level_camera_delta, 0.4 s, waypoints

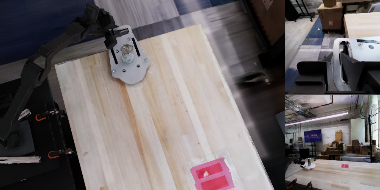R -124 1224 706, 71 62 33, 37 7 -93, 17. Camera 1281, 0 96 30, 100 0 0

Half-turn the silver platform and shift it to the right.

R362504455496447506493
